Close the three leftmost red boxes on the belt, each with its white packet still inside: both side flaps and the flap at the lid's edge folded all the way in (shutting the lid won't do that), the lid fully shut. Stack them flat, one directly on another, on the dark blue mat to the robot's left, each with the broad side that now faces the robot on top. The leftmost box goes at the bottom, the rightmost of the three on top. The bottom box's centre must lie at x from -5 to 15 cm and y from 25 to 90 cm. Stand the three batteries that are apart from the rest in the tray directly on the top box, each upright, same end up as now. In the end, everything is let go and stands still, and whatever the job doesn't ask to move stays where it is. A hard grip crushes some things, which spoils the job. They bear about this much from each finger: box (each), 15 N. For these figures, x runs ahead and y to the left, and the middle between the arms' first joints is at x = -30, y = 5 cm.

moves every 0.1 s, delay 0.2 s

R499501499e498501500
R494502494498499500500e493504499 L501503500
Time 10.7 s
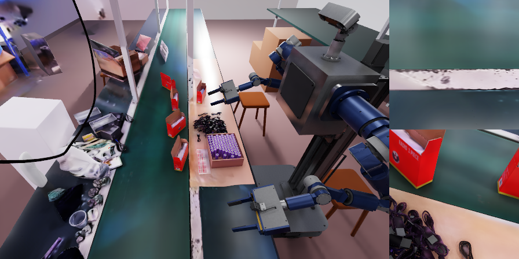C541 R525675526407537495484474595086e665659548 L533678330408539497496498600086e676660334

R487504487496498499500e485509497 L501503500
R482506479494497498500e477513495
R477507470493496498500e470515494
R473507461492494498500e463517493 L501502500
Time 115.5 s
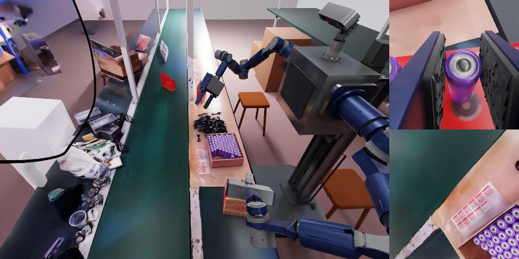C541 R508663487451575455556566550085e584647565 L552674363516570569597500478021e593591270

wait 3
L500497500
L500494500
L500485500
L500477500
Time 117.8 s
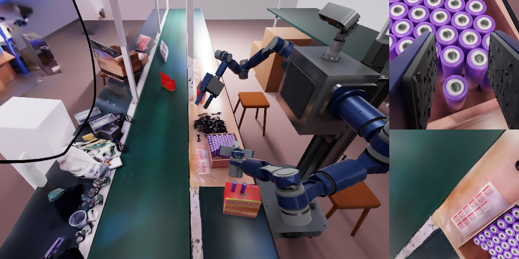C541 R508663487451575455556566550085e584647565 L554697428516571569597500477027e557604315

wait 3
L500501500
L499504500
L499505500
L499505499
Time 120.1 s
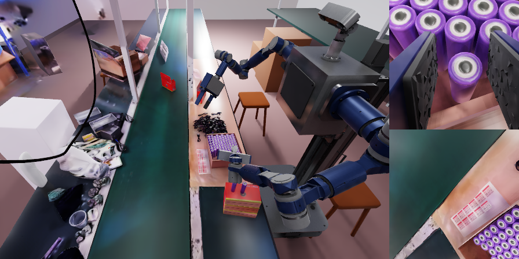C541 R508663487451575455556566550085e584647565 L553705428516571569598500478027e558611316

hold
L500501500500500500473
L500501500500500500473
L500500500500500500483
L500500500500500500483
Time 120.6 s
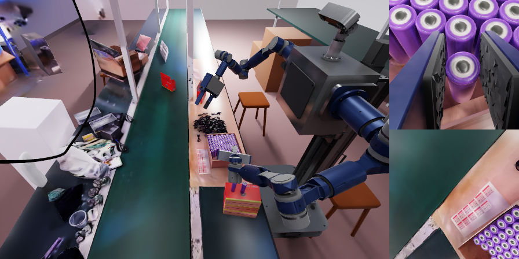C541 R508663487451575455556566550085e584647565 L553705428516571569597500478017e558611316

L500500501500500500483
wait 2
L500495500
L500490500
L499479500
L499470500
L498460500
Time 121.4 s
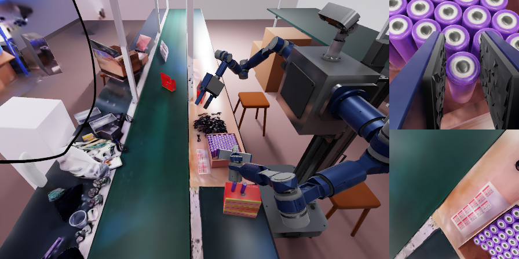C541 R508663487451575455556566550085e584647565 L554702428517571569597499477017e558608316

L499454500
L501450488
L503448477
L505456462
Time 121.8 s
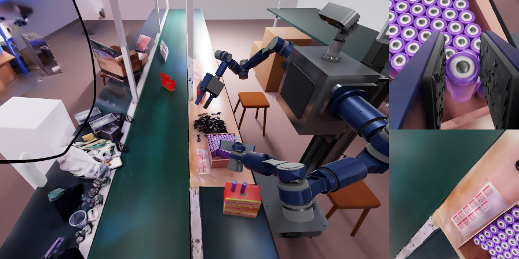C541 R508663487451575455556566550085e584647565 L554685427517571569597499477017e558594312

L507466450
L508475443
L508480440
L507486438
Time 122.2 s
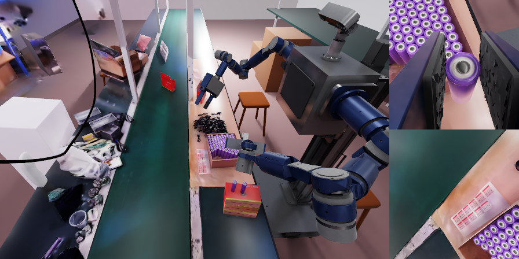C541 R508663487451575455556566550085e584647565 L558669410517571569597499477017e567581296

L506491438e547496456
L505497438e548502462
L504500438
L503509448
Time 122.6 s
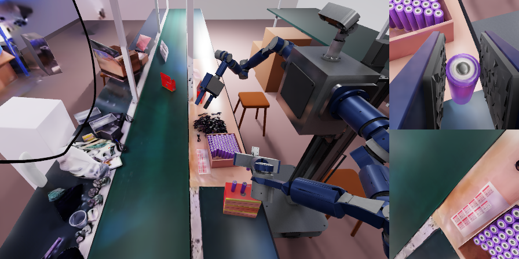C541 R508663487451575455556566550085e584647565 L561664384517571569597500476017e585580277

L502515459
L502515476
L501513490
L500507497
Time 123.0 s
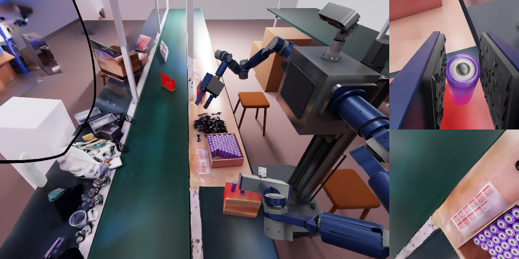C541 R508663487451575455556566550085e584647565 L563668364516571569597500477017e600585267

L500502499
hold
hold
L499502500
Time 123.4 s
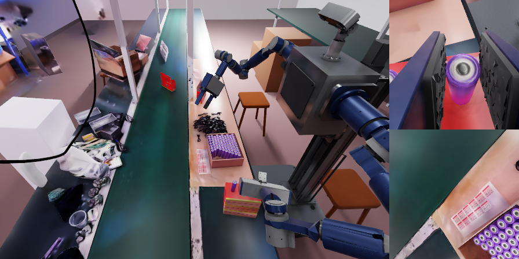C541 R508663487451575455556566550085e584647565 L563671362516571569597500477017e601587266

L499504500
L500503500
L500502500
L500503500
L500503500
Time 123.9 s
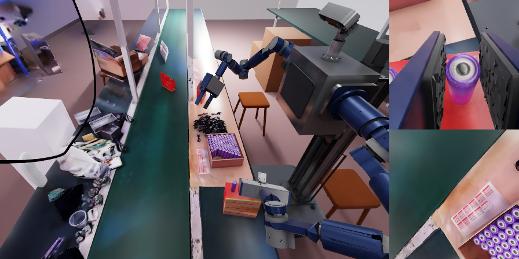C541 R508663487451575455556566550085e584647565 L563672362516571569597500477017e601587266

L500503500
L500503501
L500503501
L500503500
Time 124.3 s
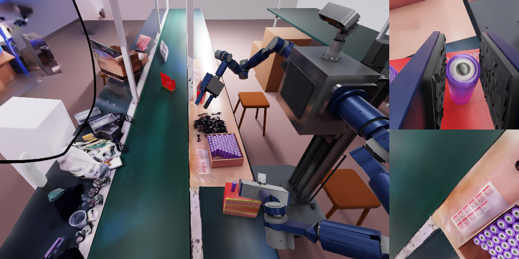C541 R508663487451575455556566550085e584647565 L563673362516571569597500477017e601588267

L500503500
L500500500
L500500500
L500500500
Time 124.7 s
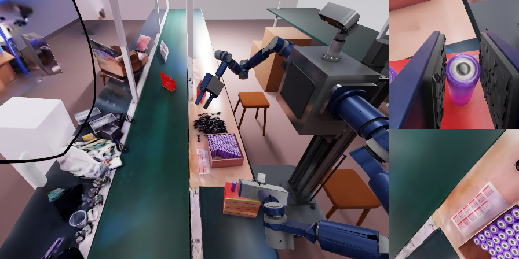C541 R508663487451575455556566550085e584647565 L563673362516570569597500477017e600588267

L500499499
L500498499
hold
hold
L500500500500500500519
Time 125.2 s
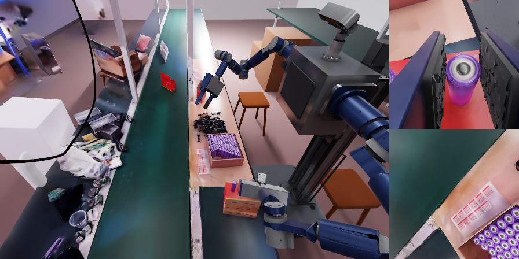C541 R508663487451575455556566550085e584647565 L563673362516571569597500477017e600588267

L500500500500500500519
L500500500500500500510
hold
hold
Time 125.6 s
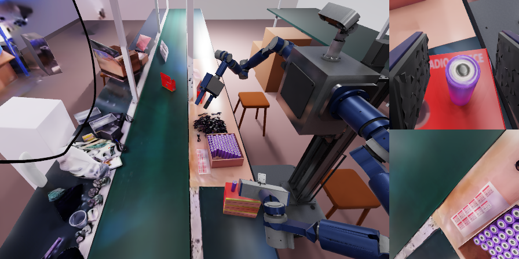C541 R508663487451575455556566550085e584647565 L563673362516571569597500477035e600587267

hold
L500497500
L500494500
L500485500
L500477500
L495469488503499500500
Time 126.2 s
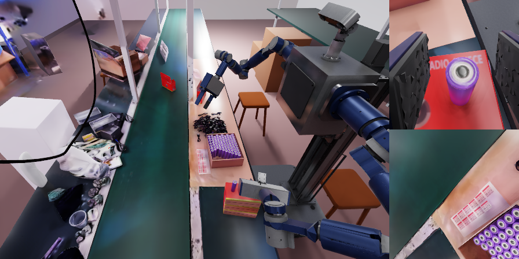C541 R508663487451575455556566550085e584647565 L563671362516571569597500477035e601587266

L492465476505498499500
L485463464507497499540
L479463455509497499540
L476466451510497498529
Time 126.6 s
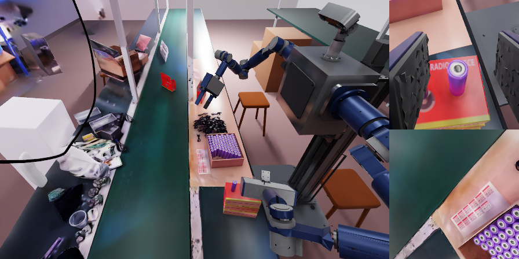C541 R508663487451575455556566550085e584647565 L561658355516567572598499479046e608587264

L476469450510497498511
L479475457509497498500
L482480464509497498500
L488488476507498498500
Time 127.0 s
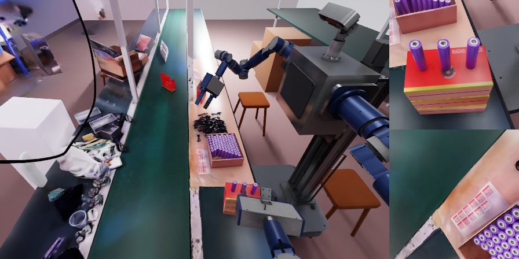C541 R508663487451575455556566550085e584647565 L551644334514556582599501483085e610588263

L493493485506498498500
L497496493503499499500
hold
hold
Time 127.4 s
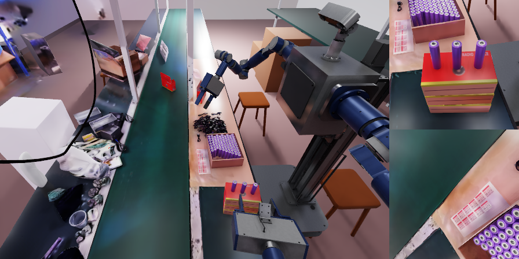C541 R508663487451575455556566550085e584647565 L547639325512547587599500486085e606586265

hold
hold
hold
hold
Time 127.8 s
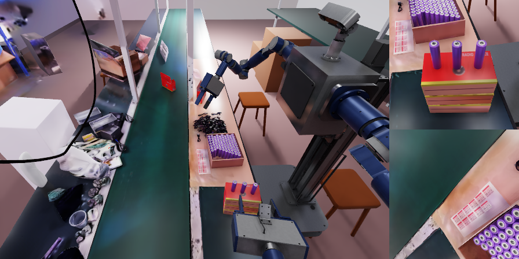C541 R508663487451575455556566550085e584647565 L547639325512547588599500486085e606586265

hold
hold
hold
hold
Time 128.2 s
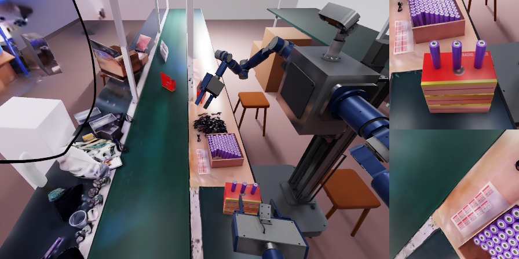C541 R508663487451575455556566550085e584647565 L547639325512547588599500486085e606586265

hold
hold
hold
hold
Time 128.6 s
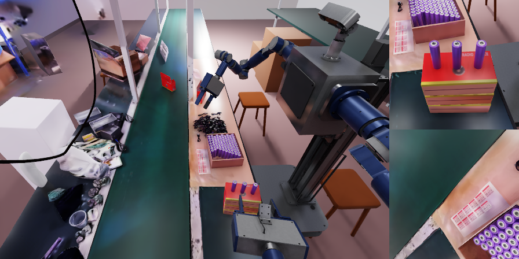C541 R508663487451575455556566550085e584647565 L547639325512547588599500486085e606586265

done
